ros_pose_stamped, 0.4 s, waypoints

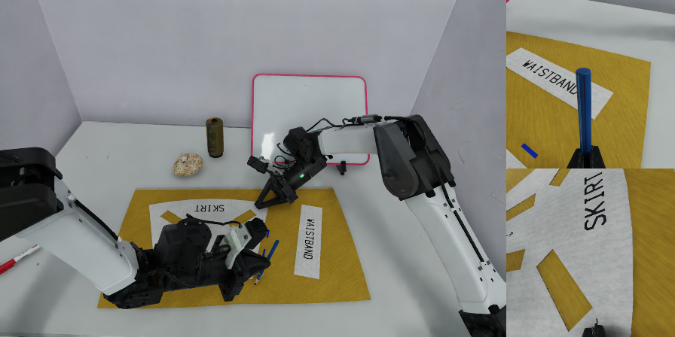R 390 -56 17, -30 77 -56, 88 -1 -48, 0. L 176 -40 76, 32 -88 -36, -94 -34 2, 6. Camera -178 16 620, 76 -6 -65, -5 -100 4
right_pose: {position: {x: 0.3897, y: -0.0556, z: 0.0166}, orientation: {x: -0.697, y: -0.543, z: -0.136, w: 0.448}}
right_gripper: {position: 0.0000}
left_pose: {position: {x: 0.1762, y: -0.0400, z: 0.0759}, orientation: {x: 0.678, y: -0.468, z: 0.460, w: 0.330}}
left_gripper: {position: 0.0059}

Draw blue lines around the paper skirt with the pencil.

right_pose: {position: {x: 0.3893, y: -0.0570, z: 0.0117}, orientation: {x: -0.704, y: -0.542, z: -0.133, w: 0.440}}
left_pose: {position: {x: 0.1777, y: -0.0101, z: 0.0609}, orientation: {x: 0.682, y: -0.480, z: 0.446, w: 0.326}}
left_gripper: {position: 0.0000}
